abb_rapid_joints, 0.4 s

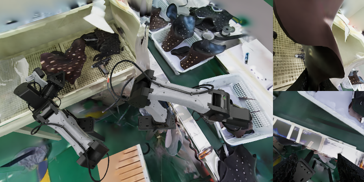R joints -107 61 59 -78 -25 -57, 18 -424 243, 36 -28 -89, -73 -68 -8, 60. L joints 48 14 24 -32 59 -27, 205 239 286, 95 -22 -21, -1 -71 71, 16. Camera -174 -110 880, 42 -1 -91, -4 -100 0
T_ROB_R: MoveAbsJ [-107.0,61.3,59.3,-77.9,-25.3,-57.4], vmax, fine, tool0;
T_ROB_R: g_MoveTo 60.1;
T_ROB_L: MoveAbsJ [48.2,14.0,23.9,-32.5,58.8,-26.9], vmax, fine, tool0;
T_ROB_L: g_MoveTo 16.1;

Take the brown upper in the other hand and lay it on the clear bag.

T_ROB_R: MoveAbsJ [-116.7,70.3,57.0,-75.2,-20.9,-66.0], vmax, fine, tool0;
T_ROB_R: g_MoveTo 59.8;
T_ROB_L: MoveAbsJ [61.3,23.7,23.2,-26.7,66.3,-22.9], vmax, fine, tool0;
T_ROB_L: g_MoveTo 0.0;
